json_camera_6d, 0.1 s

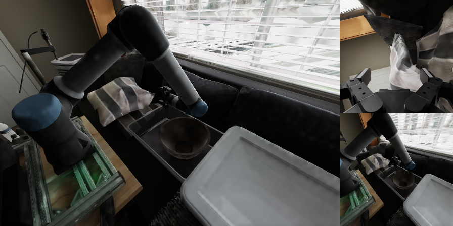R -67 -130 982, -68 -38 63, -7 89 46, 85. Camera 782, -6 -78 -62
{"arm": {"position": [-0.067, -0.130, 0.982], "rotation": [0.732, -0.271, 0.626, -0.066, 0.886, 0.460], "gripper": 0.085}}

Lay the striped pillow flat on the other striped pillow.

{"done": true}
